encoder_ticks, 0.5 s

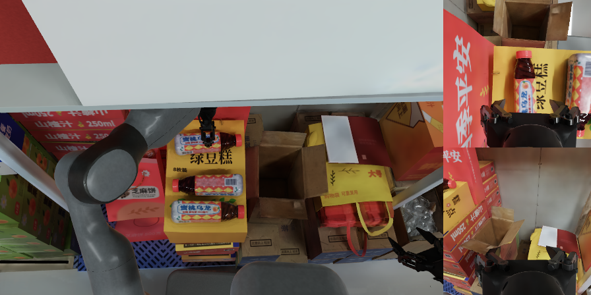R joints 43 -55 -65 123 56 -33 -52, 294 -455 42, 76 31 -57, 36 -93 -3, 89. L joints 110 79 -71 -69 -59 37 73, 552 102 93, 1 0 -100, -99 -11 -1, 89. Camera 33 57 1077, 43 0 -90, 4 -100 2
2533,1417,1305,3448,2687,1668,1458,89,3297,2945,1242,1263,1371,2473,2883,89

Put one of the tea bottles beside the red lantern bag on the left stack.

2533,1417,1305,3448,2687,1668,1458,89,3346,2945,1268,1233,1312,2488,2772,89
